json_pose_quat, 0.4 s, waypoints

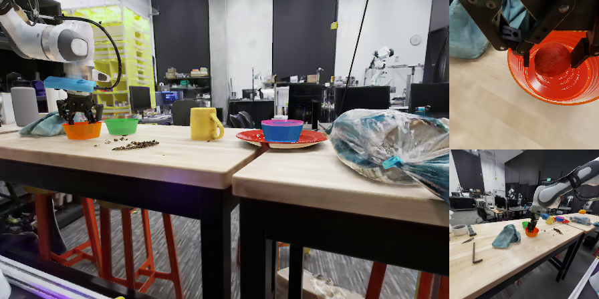R 466 240 27, 1 15 -99, 44 -89 -13, 59. Camera -183 -552 144, 91 37 -21, 38 -93 -1
{"arm": {"position": [0.466, 0.240, 0.027], "rotation": [0.071, -0.971, -0.227, -0.021], "gripper": 0.059}}

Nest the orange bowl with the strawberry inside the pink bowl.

{"arm": {"position": [0.472, 0.227, 0.080], "rotation": [0.078, -0.971, -0.225, -0.016]}}
